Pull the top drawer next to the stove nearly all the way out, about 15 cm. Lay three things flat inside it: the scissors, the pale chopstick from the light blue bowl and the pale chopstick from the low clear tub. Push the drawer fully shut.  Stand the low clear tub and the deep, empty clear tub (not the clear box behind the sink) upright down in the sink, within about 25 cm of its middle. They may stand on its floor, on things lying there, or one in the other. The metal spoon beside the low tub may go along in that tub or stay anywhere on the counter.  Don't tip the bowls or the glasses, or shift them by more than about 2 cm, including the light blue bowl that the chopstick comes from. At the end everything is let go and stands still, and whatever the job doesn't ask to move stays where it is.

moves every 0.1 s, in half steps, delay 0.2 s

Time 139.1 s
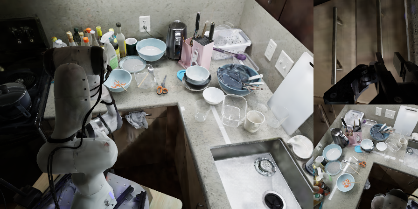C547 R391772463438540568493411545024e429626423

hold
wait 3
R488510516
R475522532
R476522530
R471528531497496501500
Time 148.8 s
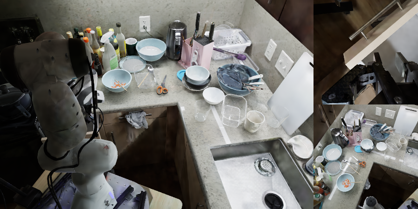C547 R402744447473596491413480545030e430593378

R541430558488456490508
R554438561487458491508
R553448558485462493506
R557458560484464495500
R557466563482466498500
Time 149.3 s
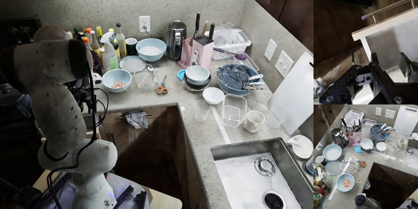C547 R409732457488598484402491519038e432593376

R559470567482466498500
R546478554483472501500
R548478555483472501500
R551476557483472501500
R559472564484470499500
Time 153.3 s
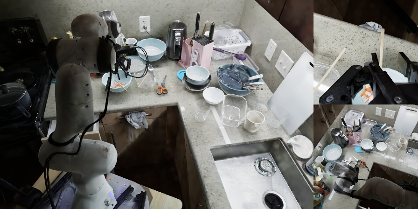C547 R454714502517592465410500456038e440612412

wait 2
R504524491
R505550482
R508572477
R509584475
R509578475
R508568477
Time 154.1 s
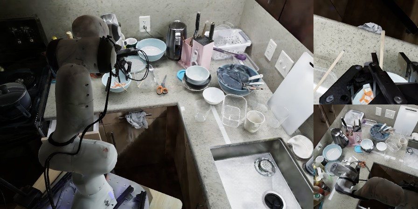C547 R454720500516592464410499456038e440613412

R506548483
R503534488
R503522492
R502516494
R500514496504502498463
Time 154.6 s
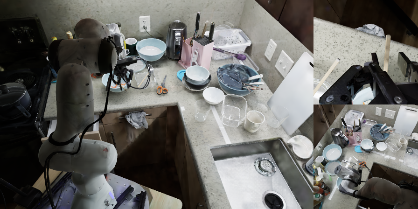C547 R456729497516592464410498456038e441614413

R500510496504502498463
R501510498504502498466
R501508498504500498475
R499508497504500498486
R499508497504502498495
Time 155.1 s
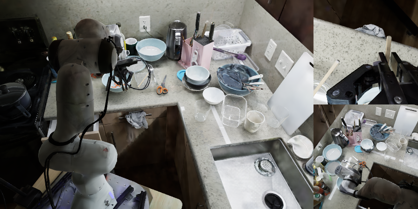C547 R456730496516592464410498456010e441614413

R500506496504502498495
R500504496502502497495
R500500496
hold
hold
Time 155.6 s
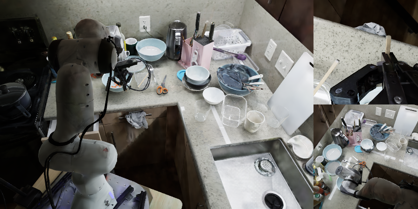C547 R456731496516593465410499457005e441613412

hold
R510458485
R516418472
R513376454
R507346438
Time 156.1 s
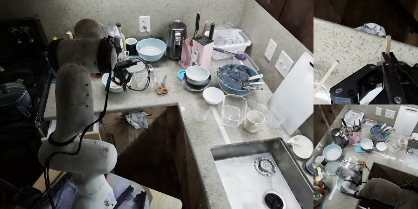C547 R456730496517592466410500457005e440612411

R501378446
R497422460500496504495
R496466473497494505495
R495492485496494507495
R497500493494494506495
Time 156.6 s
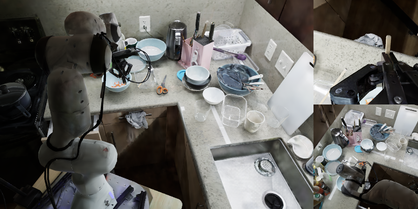C547 R458711489518593467409503458005e439603400

R497498498496496507495
R497496501497496505495
R496496502
R495494504
R496494507
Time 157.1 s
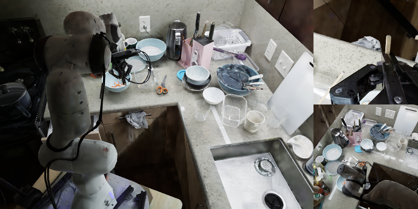C547 R458711487518592466410501456005e439602398

R498496506
R500498504
R501502503
R501504503
R501504503
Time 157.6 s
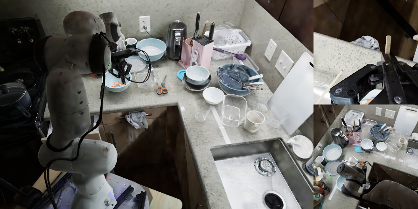C547 R457710487517592466410500456005e439602399

hold
hold
R490500472500506500495
R479500444502510501495
R470500421503514499496
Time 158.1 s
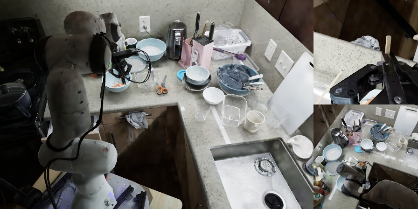C547 R457710488517592465410500456005e439602399

R466498402504516498495
R462494392507518497495
R461494390509518497495
R471496408511516498495
R471498405511516498495
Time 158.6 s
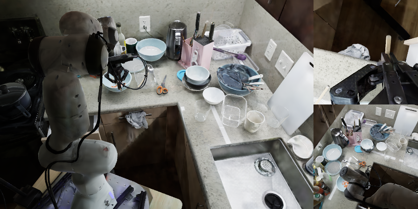C547 R452711476513592462408497462005e438599392

R470500402511518498495
R465502395511520498495
R472502411509516497495
R467504410509516497495
R463508410509516497495
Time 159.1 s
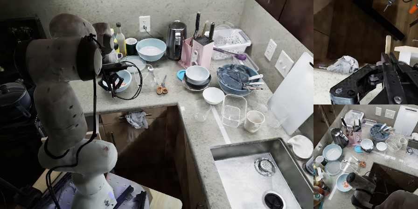C547 R446711461509592462405497470005e437594380

R458512402509516497495
R466512416509514494495
R460516417509512494495
R455522419506512494495
R448530414506512494495
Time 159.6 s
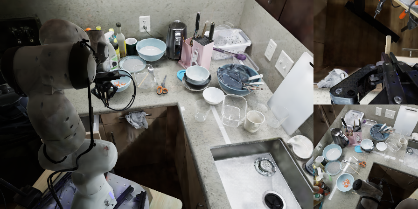C547 R439712448506592462403497476005e435591368

R458526428506512494495
R455532433504510493495
R451538435504508493495
R443546433503508492495
R455540445503506492495
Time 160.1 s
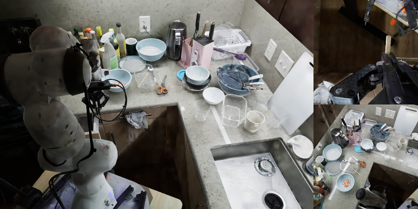C547 R430716436505592460402497480005e434590361

R454542446502506494495
R452546448502506494495
R445552445500506493495
R455548455500506493495
R454554456500506493495
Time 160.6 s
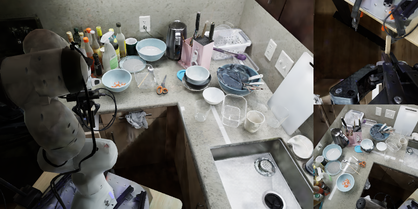C547 R419723427505590457402497481005e432590360

R452558457499506494495
R445564453497506493495
R457556460497506493495
R460566474500504493496
R462576490502506494496
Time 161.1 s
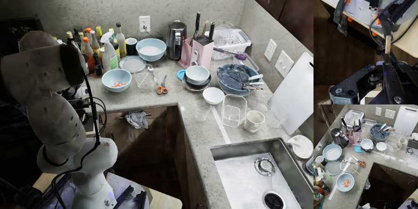C547 R408731420506589454402497481005e430591365

R459588497502506494495
R468574498499506494495
R472570518500506496495
R474568540503504495495
R475572558505504496495
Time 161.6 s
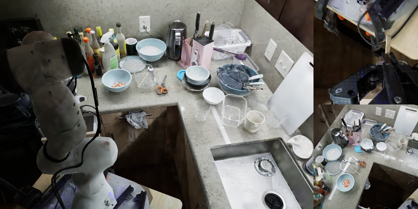C547 R400742418507588453402498481005e427593377

R485558545504502493495
R490552556504502493495
R495548568506502494495
R493546581509502494495
R492548587512502496495
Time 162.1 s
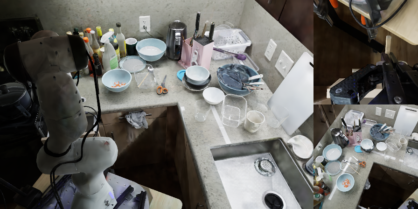C547 R395752427506589454402497482005e425599391

R490550589514502497495
R491548580514502497495
R490552579519502496496
R489554581525502497496
R491544563525502497495
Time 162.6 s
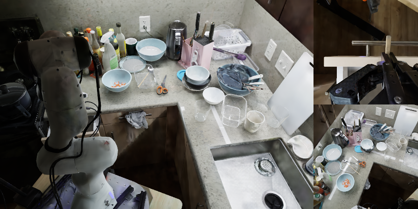C547 R393759443504591459402497483005e424606402

R492552554532502499495
R494562551538502500495
R497574534539502502495
R500578512537502502495
R500564496529502502495
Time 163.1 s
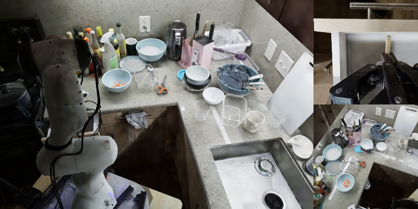C547 R391769457503597476402498483005e421611409

R499552490522502502495
R498540492518502502495
R497530493516502501495
R497524493515502503495
R497516491513502501495e492510505
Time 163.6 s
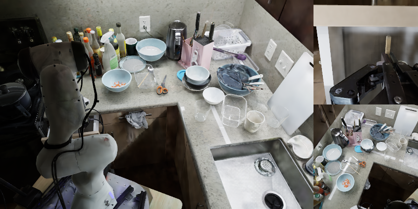C547 R391781459501600491402500483005e416618414

R496514488509502501495
R499512487506502502496
R497512486
R495512490505502503495
R494512491
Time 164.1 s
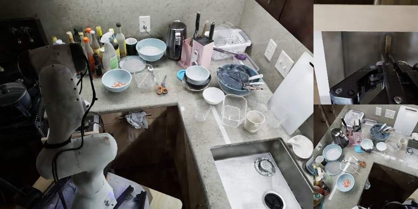C547 R391786459502600496402501482005e414621416

R494508491
R493502493
R491498492
R490496494
R490494494
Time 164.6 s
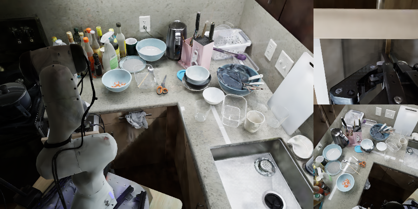C547 R392788459501600496402501483005e413623417

R491494492
R494496491
R498496489
R501496491
R502496494
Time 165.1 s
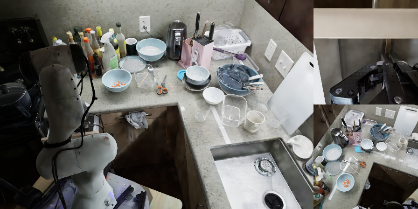C547 R390788459501600498401500483005e413623417

R501496498
R500494500
R502494501
R502494501
R502494501
R500496500
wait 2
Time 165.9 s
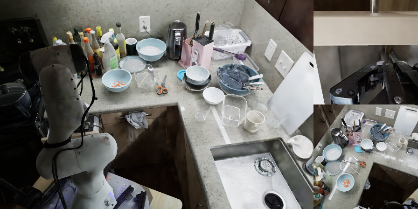C547 R390788458500600498401500483005e413623417

hold
hold
R501500498500500500517
R501500498500500500517
R500500500500500500517
R502500501500500500507
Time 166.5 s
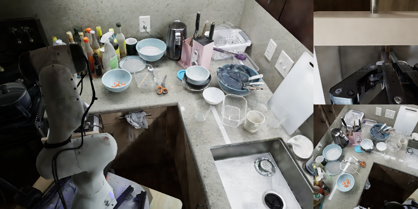C547 R390787458500600498401500483011e413622417

hold
hold
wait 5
R500458500
R500416500
R501372498
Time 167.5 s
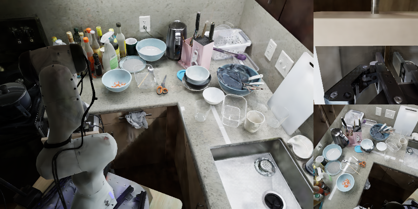C547 R391787458500600499401500484023e415620414

R500340496
R507326493
R516322489
R537332495
R554342501
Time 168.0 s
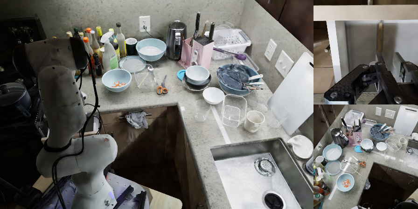C547 R390765461501600499401501485023e420608403

R569352511
R576360518
R583376530495500504515
R590388541493502503515
R584418551491504503512
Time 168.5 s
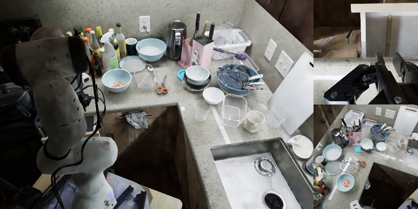C547 R402737464502600499401502485024e429594382

R575446558490504505500
R564468560488506507500
R540486549490502508500
R539498554490504508500
R542506560488506507500
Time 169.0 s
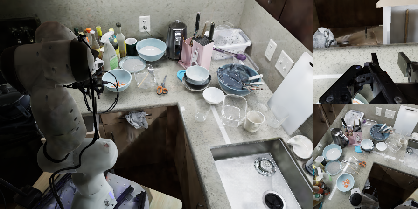C547 R420721472503600496400502491038e433592375

R551510568487508506500
R540512564488504507500
R543514566488504507500
R546514570488506507500
R554514575487508509500
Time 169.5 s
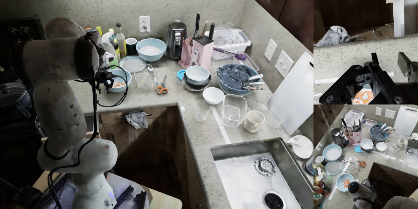C547 R432720479502600491400502497038e435594381

R542514565490506508500
R544514569490506508500
R545514571488506507500
R551514576487506509500
R539514568490504508500
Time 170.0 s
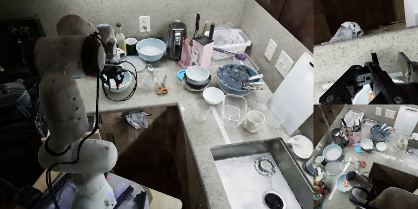C547 R444720488502599487400502504038e437598391

R543518570489506510500
R545518574489506510500
R554516580489508510500
R540516571492506509500
R543518573492506509500
